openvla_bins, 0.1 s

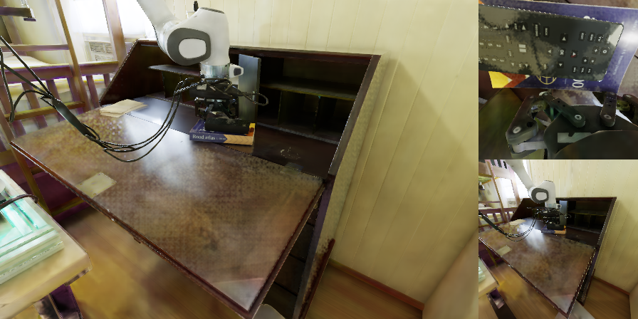R -73 -112 809, -1 79 61, -100 -4 5, 81. Camera 289, 2 -88 -48

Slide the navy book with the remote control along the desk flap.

125 133 120 122 117 121 229
